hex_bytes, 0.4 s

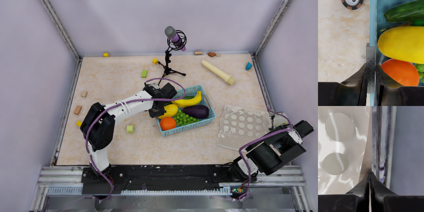R 561 947 312, 28 86 43, 95 -31 0, 0. L -44 881 439, -13 92 38, 96 2 29, 12. Camera 964, -3 87 48, 100 3 0

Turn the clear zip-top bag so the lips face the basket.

81A7DB7D687B7D082AFFF90278C81380B8038B9FFF
